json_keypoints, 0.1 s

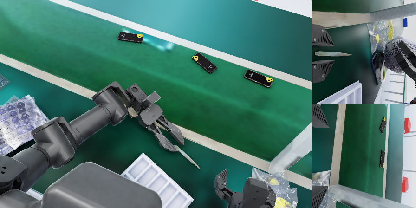R 378 -242 122, 81 10 -58, 11 -99 -1, 108. L 426 -12 18, -29 -88 -38, -95 32 -1, 29. Camera 39 -107 972, 46 21 -86, 42 -91 0
{"right": {"points": [280.6, -254.1, 191.5, 370.6, -178.4, 123.2, 385.2, -305.4, 121.6]}, "left": {"points": [460.9, 93.2, 62.8, 402.8, -4.5, 17.3, 449.2, -20.1, 17.9]}}

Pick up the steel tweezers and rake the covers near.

{"left": {"points": [460.4, 92.8, 59.9, 415.6, -9.4, 14.8, 434.5, -15.8, 14.8]}}
